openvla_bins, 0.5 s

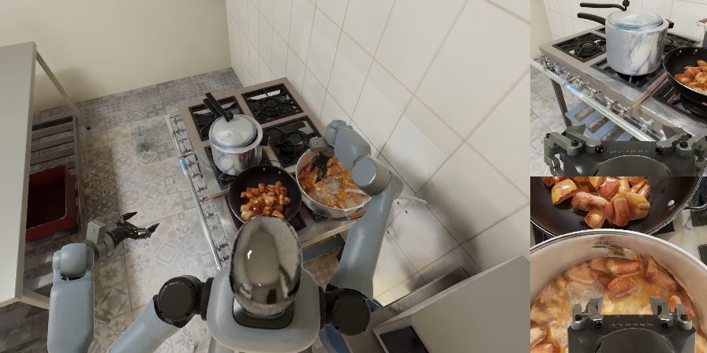R 231 1 1321, -16 58 80, -22 -81 55, 65. L -445 158 1061, 34 -27 90, 90 37 -23, 103. Camera 1210, 2 -57 -82

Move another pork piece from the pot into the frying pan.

128 129 129 127 128 126 159 128 128 128 128 128 128 255
